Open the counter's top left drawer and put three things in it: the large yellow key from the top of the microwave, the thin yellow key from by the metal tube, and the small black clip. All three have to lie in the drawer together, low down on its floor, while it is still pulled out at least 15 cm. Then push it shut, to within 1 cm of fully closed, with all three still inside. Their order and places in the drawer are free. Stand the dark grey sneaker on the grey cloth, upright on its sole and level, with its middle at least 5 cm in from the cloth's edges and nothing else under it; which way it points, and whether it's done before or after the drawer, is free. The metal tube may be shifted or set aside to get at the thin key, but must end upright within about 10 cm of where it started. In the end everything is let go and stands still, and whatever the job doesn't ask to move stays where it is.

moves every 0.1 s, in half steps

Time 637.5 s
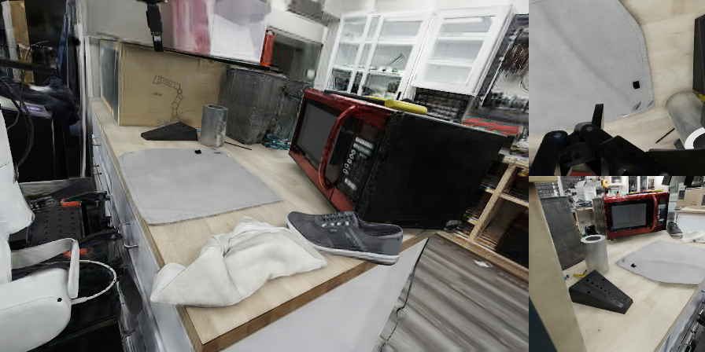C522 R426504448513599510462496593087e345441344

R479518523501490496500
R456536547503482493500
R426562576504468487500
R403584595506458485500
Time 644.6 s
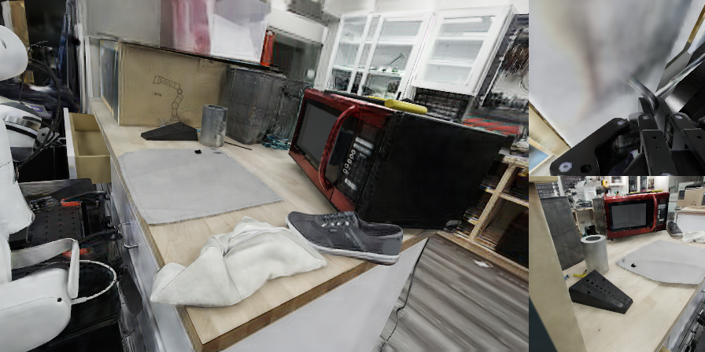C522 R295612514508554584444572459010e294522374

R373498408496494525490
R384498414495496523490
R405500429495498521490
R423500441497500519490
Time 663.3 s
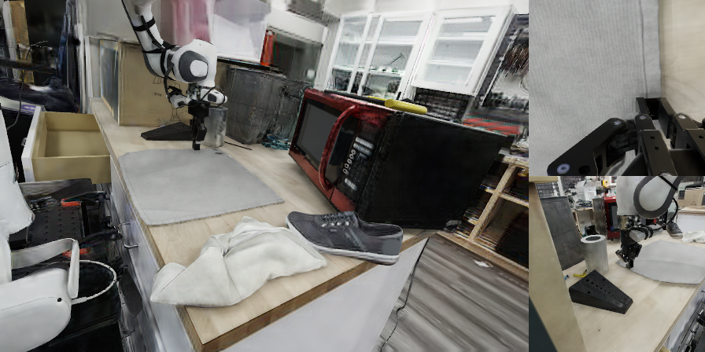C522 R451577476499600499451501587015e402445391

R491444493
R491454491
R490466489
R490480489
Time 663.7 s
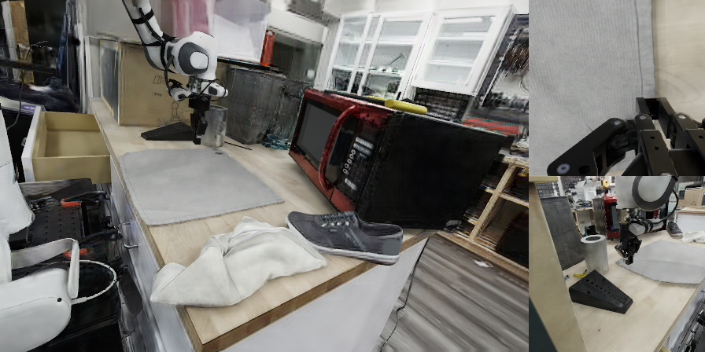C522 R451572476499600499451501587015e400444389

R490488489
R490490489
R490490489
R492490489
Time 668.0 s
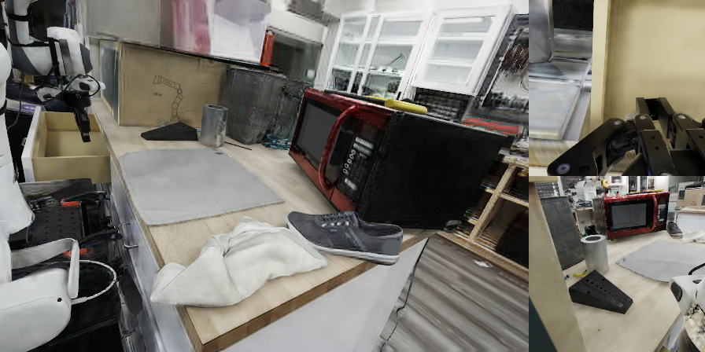C522 R352589476508600504434502575015e380443397

R459612538
R467614535
R475614534
R480606531
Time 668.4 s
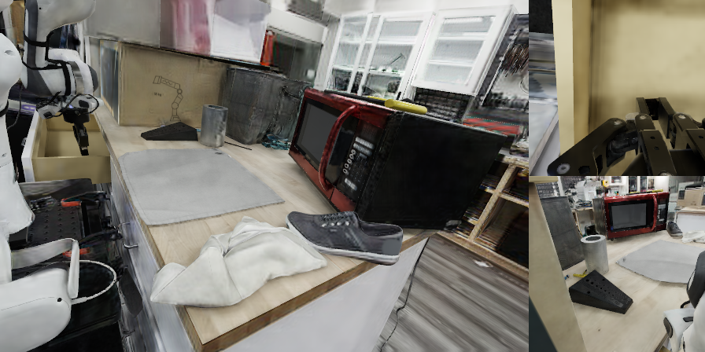C522 R348603478507600503434502575015e382452411

R486596530
R490580526
R493566523
R495554519
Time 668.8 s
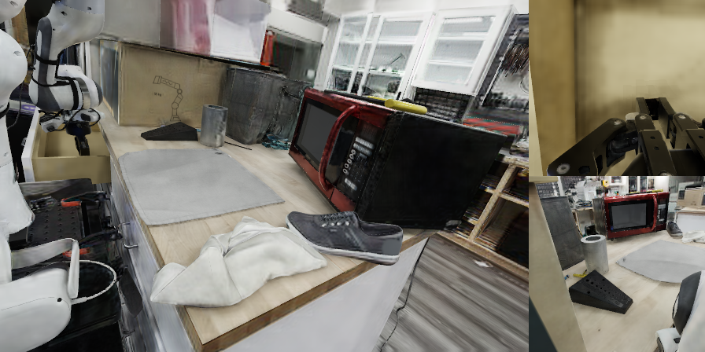C522 R347614480507600502435502576015e382459420

R496544517506502497490
R496532515505502495490
R498522512
R498514510
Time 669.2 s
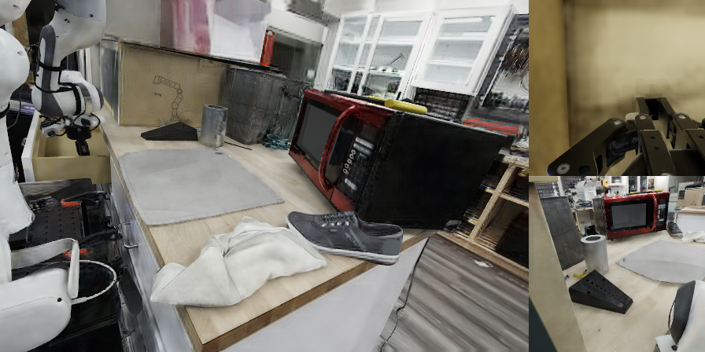C522 R346618481507600503435502576015e381462422

R499510508
R501510508
R501510506
R499508504
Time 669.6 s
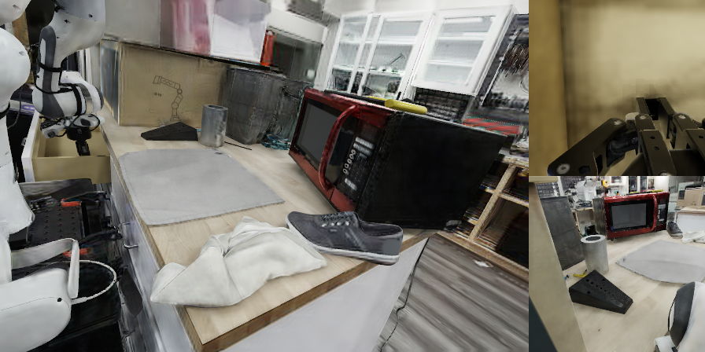C522 R346618482509600504435502576015e380463423

R496506503
R498504502
hold
hold
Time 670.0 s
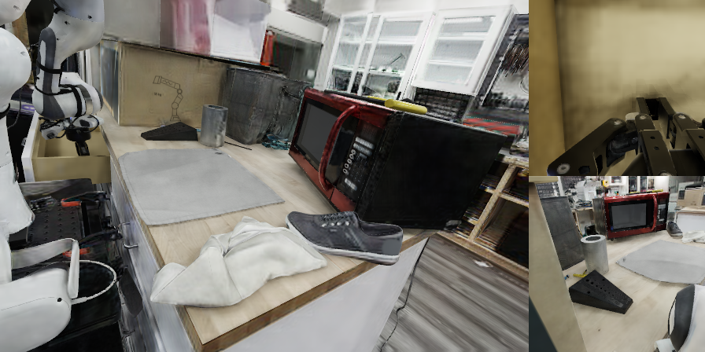C522 R346619482509599505436502576015e379463423

hold
hold
hold
R500498500498500502516
R500498500498500502515
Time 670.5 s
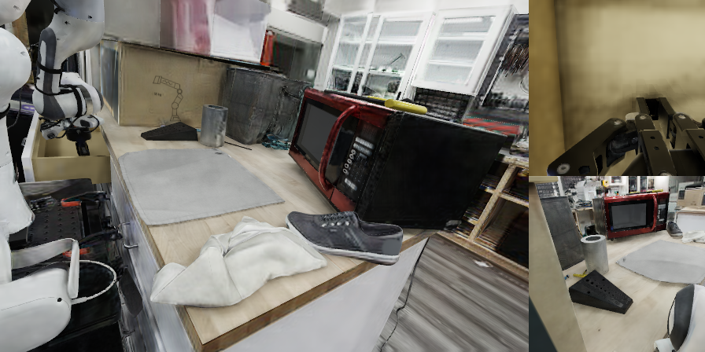C522 R346619482509599505436502576015e379463423

R499476496498500502516
R499456492498500502506
R502424484
R506396475
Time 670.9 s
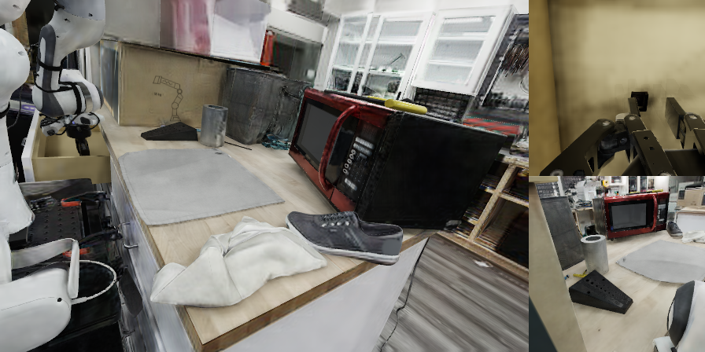C522 R344615484506600506436499577030e380461421

R524360458501502496500
R540336444503506493500
R571322433513518494500
R598320427521530495500
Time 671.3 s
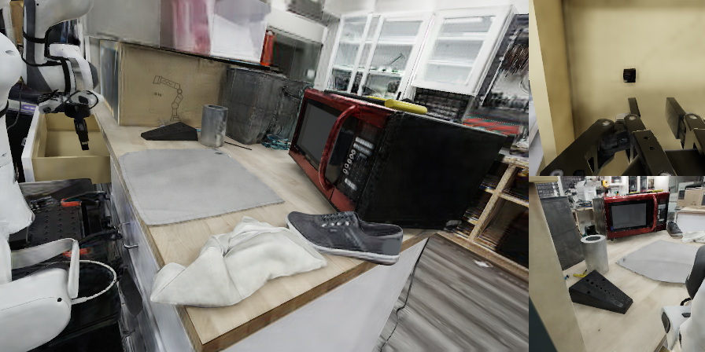C522 R346594483503599510441493581030e381448405

R633338432536546499508
R659358438547560503508
R675382450552568511506
R678398462551572517500
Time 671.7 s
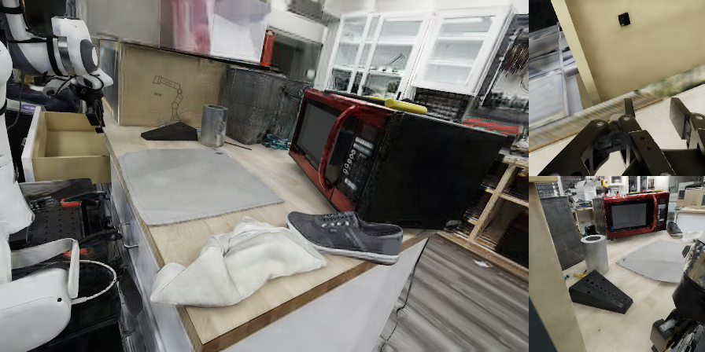C522 R367574480502595532470470591038e374436380

R658416475541566518500
R629428483531556520500
R600436493522548523500
R585440502518542524500
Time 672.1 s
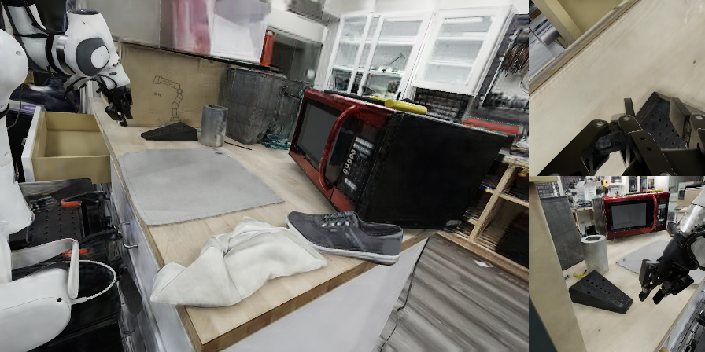C522 R389564480505588547502453588038e375434370

R595426512511548531500
R609412524506556538500
R617396539496562543500
R617386552491566548500
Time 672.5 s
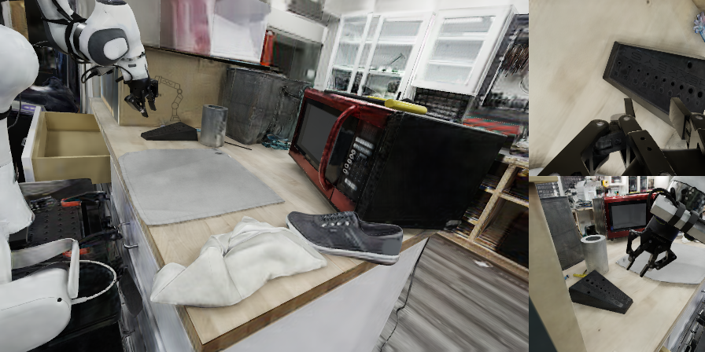C522 R407552485505587549535453581038e380434365

R611384565483572549500
R608390573477578548500
R597410583474586544500
R586432592472590541500
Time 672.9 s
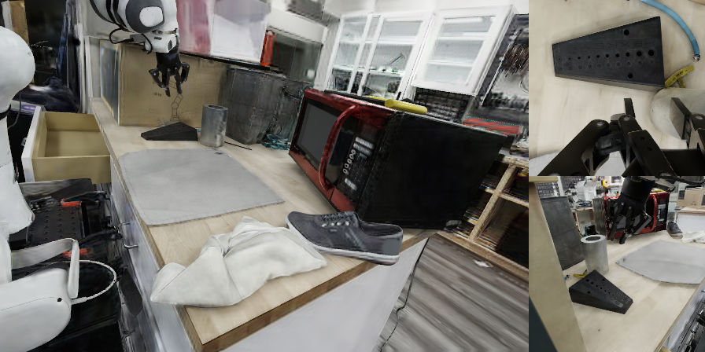C522 R425533495502591541574471560038e381435367

R573466600471592535500
R564488606470594531500
R566512616473596524500
R571524623477596520500
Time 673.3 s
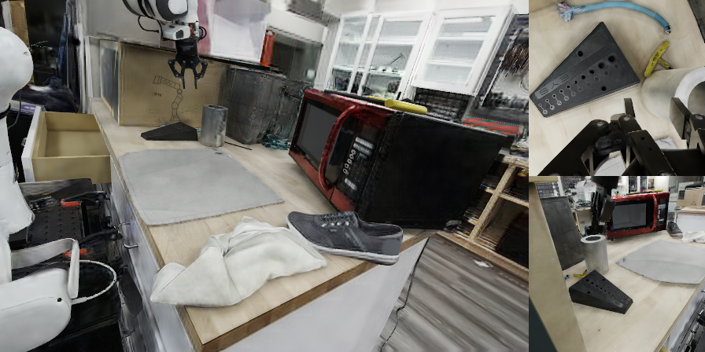C522 R435528509505595530597488520038e383438384

R576534616480578515500
R579538608483562511500
R571534583487538508500
R560526562491524505500
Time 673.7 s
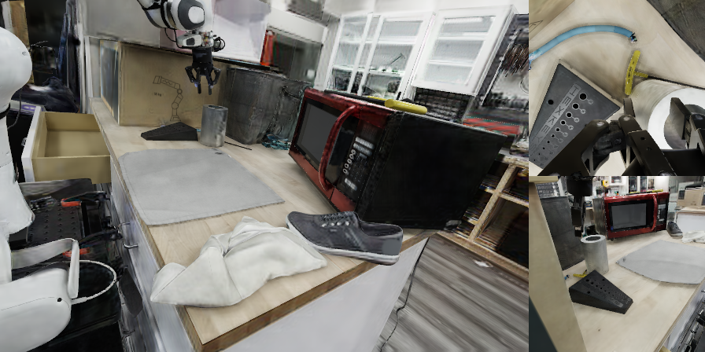C522 R447533523510597522599492490038e387447403

R534514537495512507500e509544561
R513504520495506509500e500526538
R494500511497502508500
R483498507497498508500
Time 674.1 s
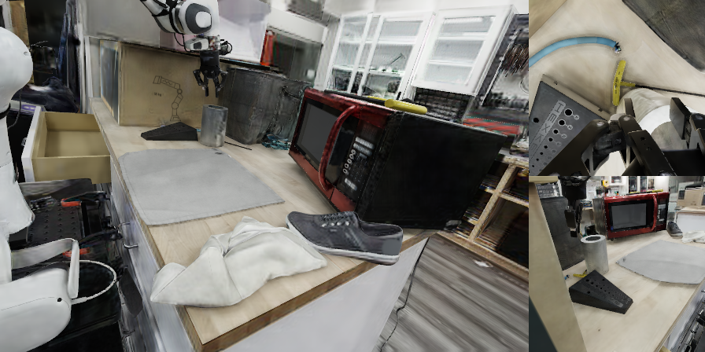C522 R452535527512597521599491485038e388451409

R480500503497498508500
R482502499495498509500
R488502500497498507500
R494502501
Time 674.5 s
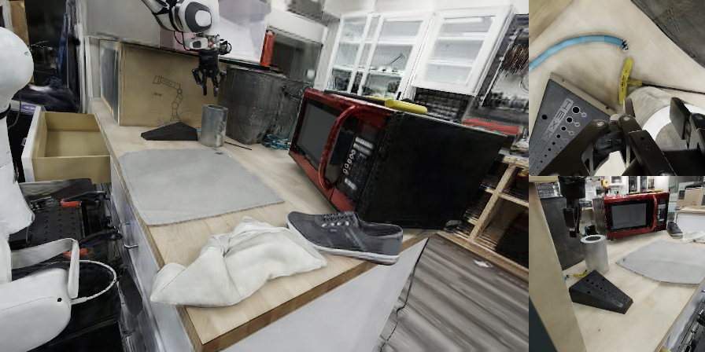C522 R450534527509598520599494486038e388452410

hold
hold
hold
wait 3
R499496478492494503500
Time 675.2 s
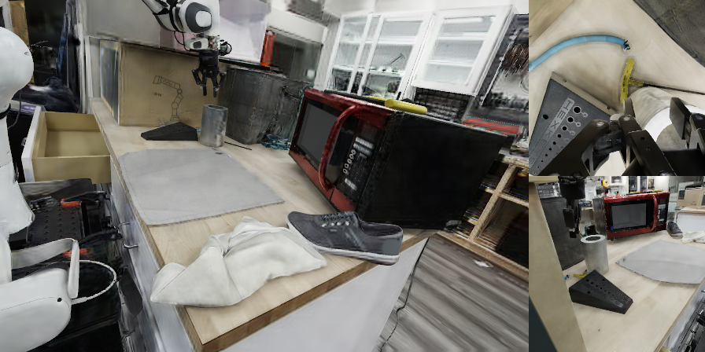C522 R450535527508598519599495487038e388452410

R496494460485490506500
R497492440479484509500
R498490430475482510500
R500504429475482510500
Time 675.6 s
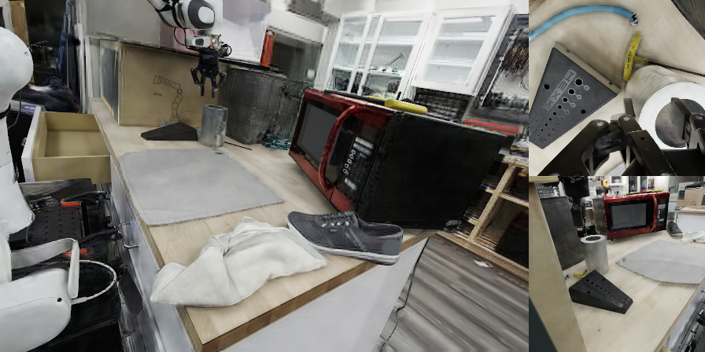C522 R448535519502600509600499495038e389452410

R500514433477482509500
R503530453484488504500
R504542471492494501500
R504548483
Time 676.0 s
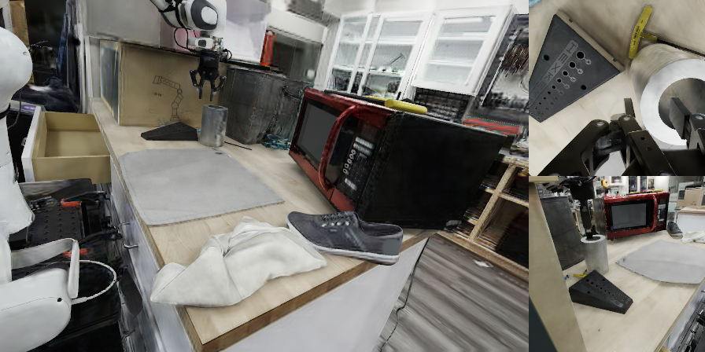C522 R448537513498600501600502500038e389452410

R502550490
R505542493
R506536497
R504528499e492498501
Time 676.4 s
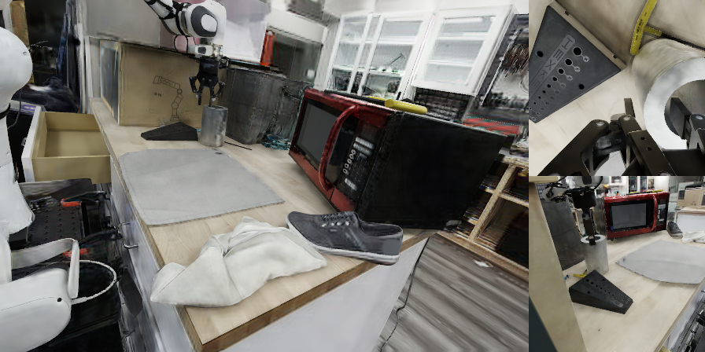C522 R448544512497600498600503500038e390454412

R504524499e492498499
R502518502
R502514502
R502510500
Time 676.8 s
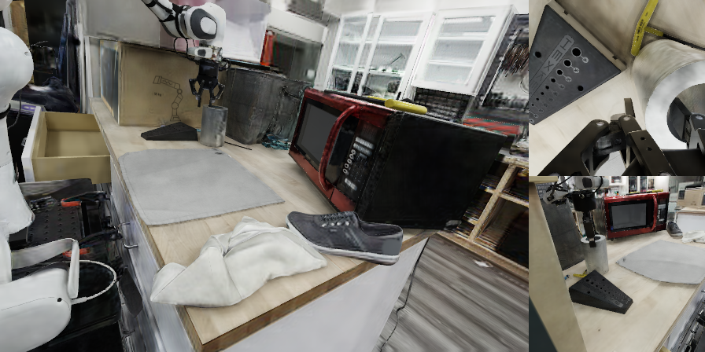C522 R448545512497600498600503501038e389454412

R504510499
R504510499506500497462
R502508498504500499462
R499502496502500500466
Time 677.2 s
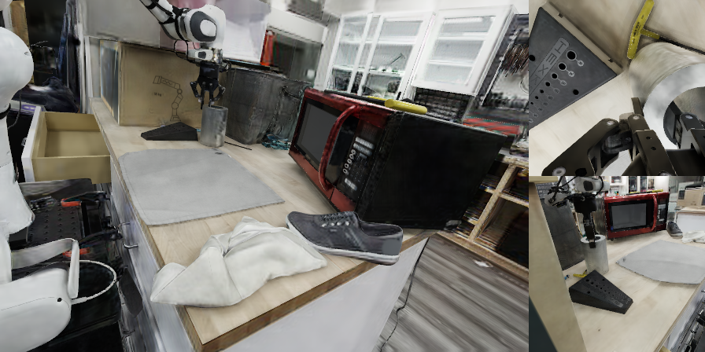C522 R449547512499600500600501500024e389454412

R495498497502500500476
R494498499502498500477
R494498499500498500477
R494498499500498500478
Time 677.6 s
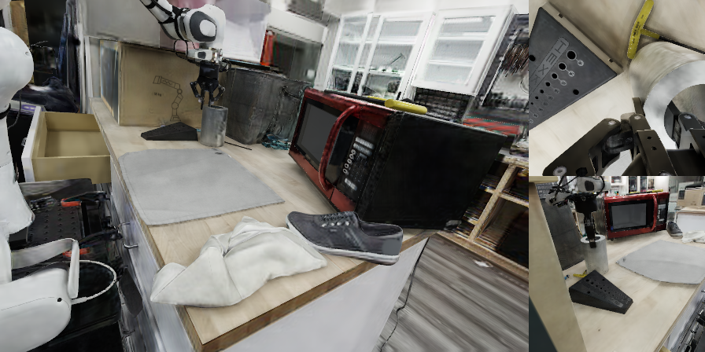C522 R449547512499600501600501500023e389453412

R496498499
R496498499
R496498499
R496498501
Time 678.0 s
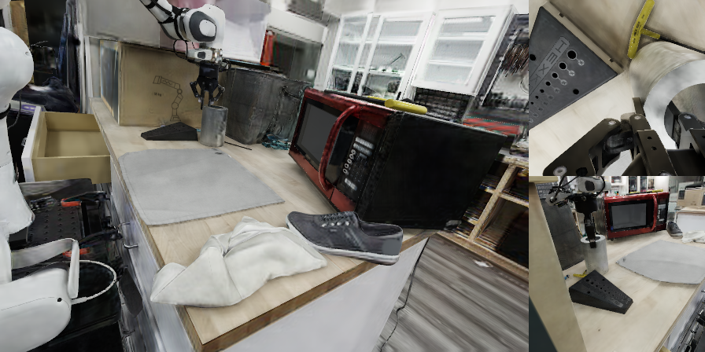C522 R449547512499600501600501501022e389453411

R496498501
R496498501
R498494500
R500490500
R502482500
R502476498
R504468497
R505460495
R508454489
R511448480
R513450468
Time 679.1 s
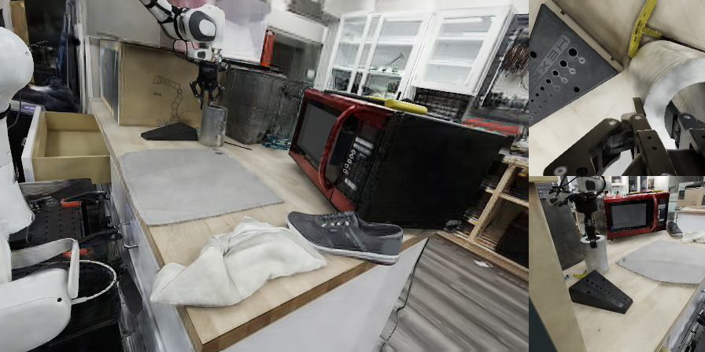C522 R449547511498600501600502502022e389453411

R518450457
R521458452
R525466452
R527474462502506498490
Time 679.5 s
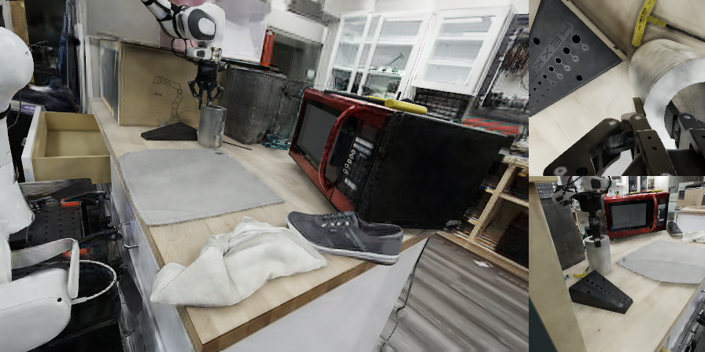C522 R448546507497600500600503503022e388451408

R528482472502506498490
R529488478501506496490
R530494481501506496490
R528496484501506496490
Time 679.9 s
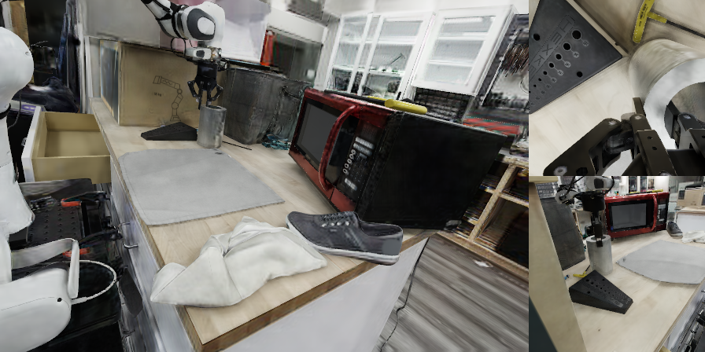C522 R448546506497600501600503503022e388450407

R528500484499506496490
R528504484499506496490
R528506486499506496490
R530506485499506496490
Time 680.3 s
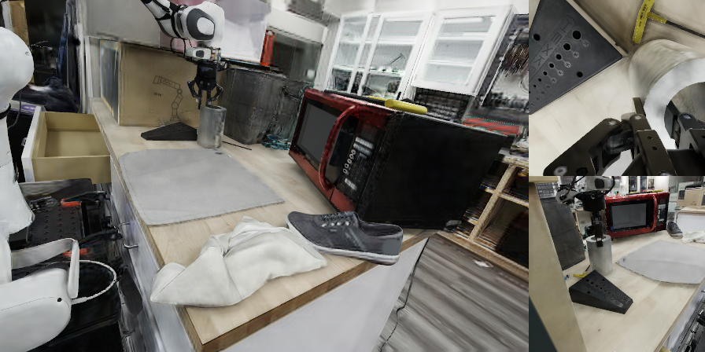C522 R448546506497600502600503503022e388449406

R530506485497506496490
R530506483497506496490
R530504483497506496490
R530504483497506496490
R530504483497506496490
R530504483497506496490
R530504483497506496490
R511504494497506496490
R494502503497506496490
R494502503497506496516
R496500503498506498516
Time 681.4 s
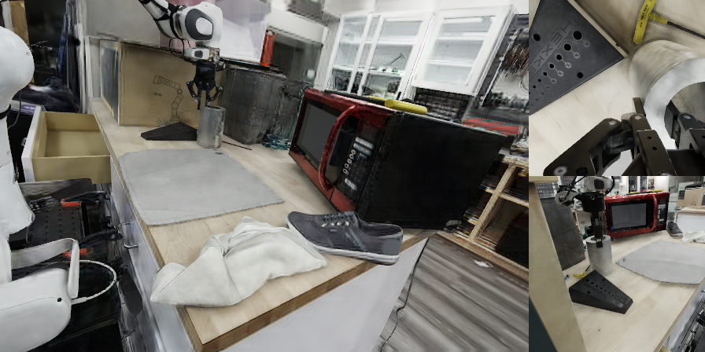C522 R447547506498600501600502504026e387449406

R498484502500508500516
R504466499500508500508
R504442501500508500500
R505422503500506500500
